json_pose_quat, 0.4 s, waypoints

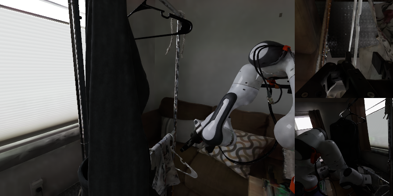R 503 -218 352, 61 -1 -79, 3 100 1, 38. Camera 192 588 838, 59 -79 -19, -80 -60 0
{"arm": {"position": [0.503, -0.218, 0.352], "rotation": [0.321, 0.015, 0.947, -0.002], "gripper": 0.038}}

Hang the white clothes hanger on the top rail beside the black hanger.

{"arm": {"position": [0.552, -0.219, 0.289], "rotation": [0.321, 0.017, 0.947, -0.003]}}
